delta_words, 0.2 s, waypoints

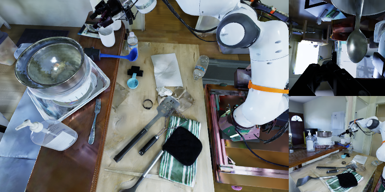R -258 535 688, -85 44 -28, 35 8 -93, 65. Camera 862, 0 89 45, 100 0 0

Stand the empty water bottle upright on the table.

R down 1 tipaway 0 close 1
